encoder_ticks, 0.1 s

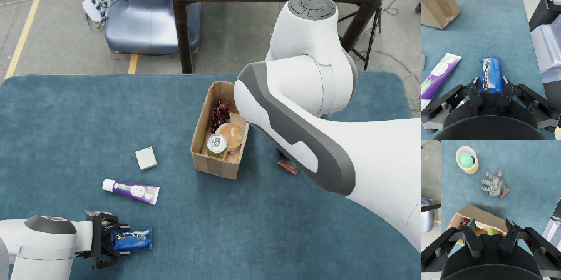R joints -11 16 24 -108 -8 122 45, 601 -136 233, -1 0 -100, -96 -27 1, 76. L joints 4 9 7 -163 -77 143 120, 296 231 22, 9 -57 -82, -99 -17 0, 56. Camera 255 -7 871, 39 2 -92, 6 -100 0
1922,2235,2319,815,1959,3440,2563,76,2090,2149,2129,196,1169,3676,3419,56

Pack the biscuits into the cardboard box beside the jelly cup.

1883,2171,2310,737,1992,3464,2495,76,2088,2142,2127,192,1169,3677,3414,16
